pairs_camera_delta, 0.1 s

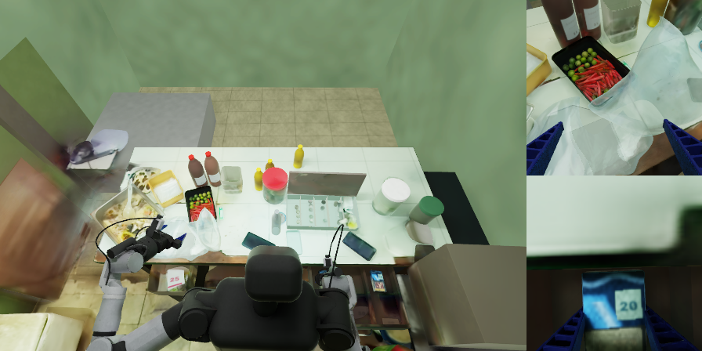R 322 538 1357, 1 22 98, 100 0 -2, 56. L -395 245 1164, 36 -26 90, 91 31 -27, 103. Camera 1337, -2 -57 -82

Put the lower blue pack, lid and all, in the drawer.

R: position x=+0 y=+2 z=+4 rotation rx=+0.0 ry=+0.1 rz=-0.6 grip=+13
